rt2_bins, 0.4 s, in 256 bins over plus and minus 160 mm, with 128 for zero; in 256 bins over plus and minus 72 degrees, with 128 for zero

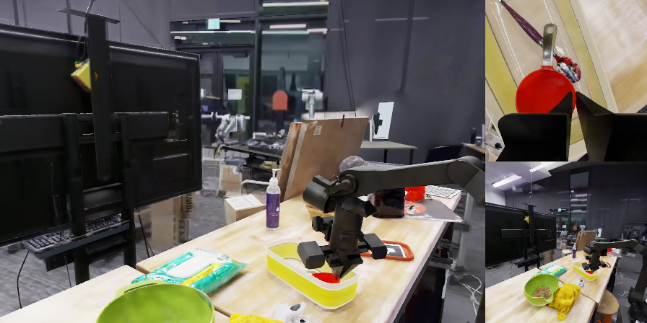R 266 -149 49, 13 -25 -96, -79 -62 5, 3. Camera 156 565 432, 44 -88 -18, -90 -44 1

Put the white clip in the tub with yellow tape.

0 127 129 127 128 128 128 208
